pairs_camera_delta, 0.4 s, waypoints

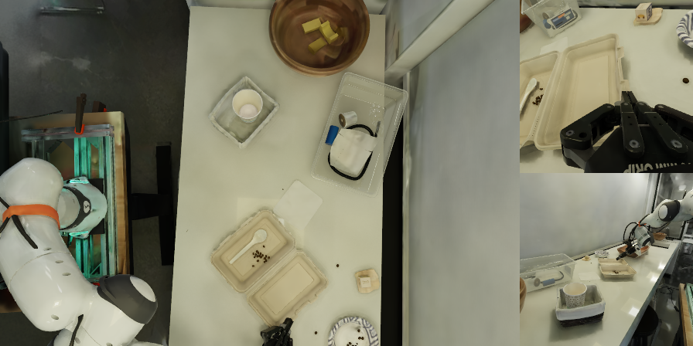R 85 450 1063, 49 -65 58, 62 73 29, 4. Camera 1133, 0 -8 -100

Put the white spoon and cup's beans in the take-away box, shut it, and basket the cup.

position x=-2 y=+0 z=-2 rotation rx=-0.5 ry=+0.3 rz=-0.1 grip=-4
